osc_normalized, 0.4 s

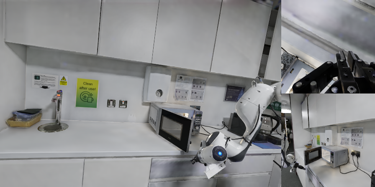R 451 132 -19, 68 -46 -57, 18 86 -48, 12. Camera -114 973 488, 86 -51 -10, -50 -86 12

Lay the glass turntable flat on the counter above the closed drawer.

[0.242, -0.336, 0.286, -0.242, 0.044, 0.396, 0.62]
